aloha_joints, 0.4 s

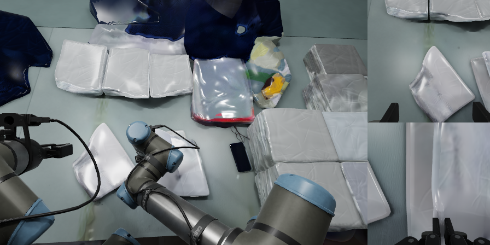R joints -39 -103 -110 -63 85 39, 437 39 105, 3 -14 -99, 21 -97 14, 9. L joints -46 -55 -109 -85 72 40, 379 313 435, 48 0 -88, 0 -100 1, 87. Camera 142 7 1051, 45 -10 -89, -5 -99 9
[-0.800, -0.953, -1.906, -1.489, 1.256, 0.699, 1.00, -0.679, -1.802, -1.915, -1.093, 1.489, 0.682, 0.10]

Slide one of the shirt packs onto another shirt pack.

[-0.800, -0.953, -1.906, -1.489, 1.256, 0.699, 1.00, -0.671, -1.820, -1.922, -1.068, 1.492, 0.693, 0.00]
